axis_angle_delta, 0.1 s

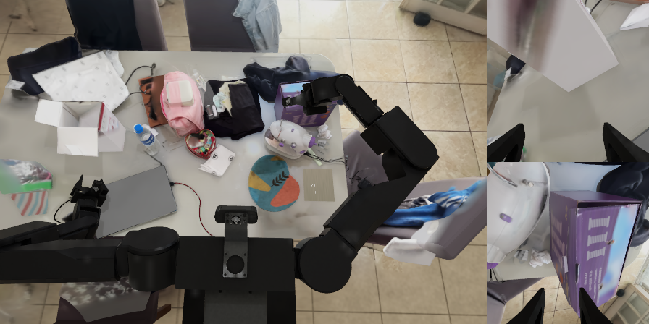R 518 -234 292, 30 4 -95, 94 15 30, 30. L 276 556 136, 91 24 -35, -4 -77 -64, 63. Camera 2 -17 1172, 32 0 -95, 2 -100 0

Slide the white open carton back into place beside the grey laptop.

right position: 0.0 0.0 0.0; gripper: 3.0
left position: -1.2 0.4 1.6; rotation: 0.92 0.10 -0.38 9.3; gripper: 6.4
